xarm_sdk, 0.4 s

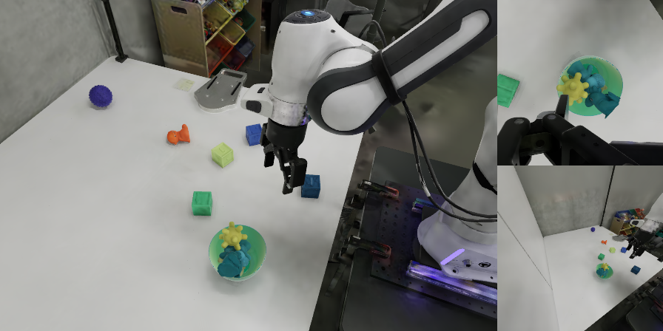R 419 99 313, 2 15 -99, -70 71 9, 86. Camera 312 545 889, 24 -61 -76, -93 -36 0
arm.set_servo_cartesian([419.1, 99.1, 312.5, 174.7, 6.6, -136.0])
arm.set_gripper_position(836)

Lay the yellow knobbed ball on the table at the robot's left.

arm.set_servo_cartesian([459.1, 104.7, 256.3, 175.5, 14.1, -122.8])
arm.set_gripper_position(802)
